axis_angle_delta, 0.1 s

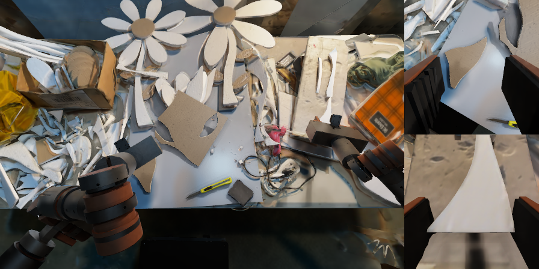R 759 -519 121, 69 -24 -68, -23 -97 10, 53. L 592 101 256, 26 18 -95, 57 -82 0, 41. Base. Camera 500 -74 783, 29 -1 -96, 2 -100 1

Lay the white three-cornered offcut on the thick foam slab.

right position: 0.0 -0.3 0.0; rotation: -0.19 0.01 -0.98 0.2; gripper: 4.9
left position: 0.0 0.0 0.0; rotation: -0.43 -0.31 -0.85 0.1; gripper: 4.2
base: 0.0 0.0 -0.1
